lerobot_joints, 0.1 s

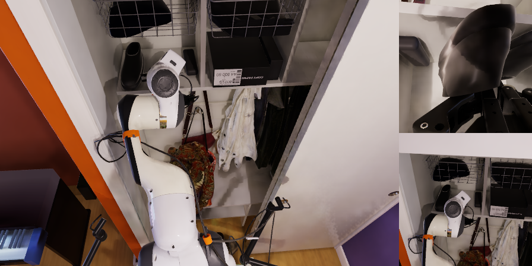R joints -12 -28 19 -106 15 137 -7, 565 134 1096, 82 17 -55, -20 98 0, 8. Camera -241 8 1720, 64 -2 -77, -3 -100 0
{"j1.pos": -12.2, "j2.pos": -27.6, "j3.pos": 18.6, "j4.pos": -105.9, "j5.pos": 15.1, "j6.pos": 137.4, "j7.pos": -7.0, "grip.pos": 9}

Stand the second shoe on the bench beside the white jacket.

{"j1.pos": -12.3, "j2.pos": -28.3, "j3.pos": 18.6, "j4.pos": -106.2, "j5.pos": 14.9, "j6.pos": 137.0, "j7.pos": -6.6, "grip.pos": 0}
